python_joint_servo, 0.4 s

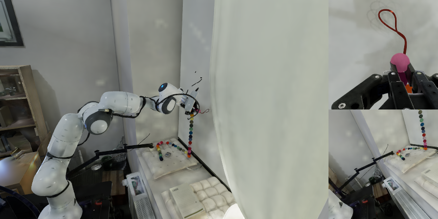R joints 6 28 13 -76 -13 159 -92, 848 254 515, 78 23 -58, -50 -31 -81, 17. Camera 392 -695 896, 21 92 -34, 98 -22 0
arm.servo_j([0.109, 0.493, 0.235, -1.333, -0.225, 2.771, -1.605])
arm.gripper.move(0.017)

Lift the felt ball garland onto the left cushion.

arm.servo_j([0.111, 0.501, 0.234, -1.325, -0.227, 2.771, -1.607])
arm.gripper.move(0.000)
